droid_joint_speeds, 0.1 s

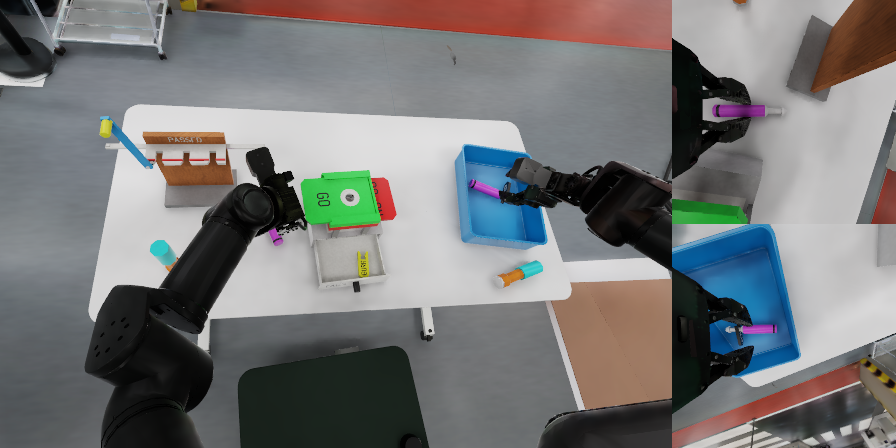R joints -49 -66 69 -86 -16 31 21, 554 -464 98, 55 -2 -84, 75 -43 50, 40. L joints -48 24 -56 -63 109 37 64, 532 160 17, 25 7 -97, 29 -96 0, 24. Camera 176 188 850, 37 -21 -91, -16 -97 16

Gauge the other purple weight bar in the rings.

[0.05, -0.17, -0.05, -0.55, -0.16, 0.27, -0.11, 0.56, -0.03, 0.19, 0.06, -0.47, 0.15, 0.20, 0.31, 1.00]
